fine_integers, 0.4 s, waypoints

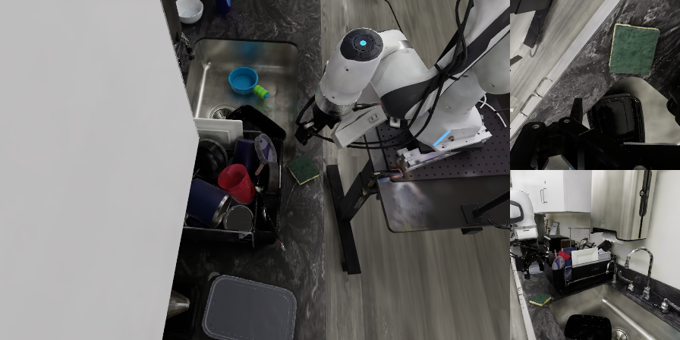R 400 85 163, 6 -11 -99, 87 50 0, 87. Camera 598 572 926, -3 -46 -89, -100 7 0
40021,8456,16308,15180,26239,-1036,8750

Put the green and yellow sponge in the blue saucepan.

40847,14020,7407,16158,25245,-1388,8750
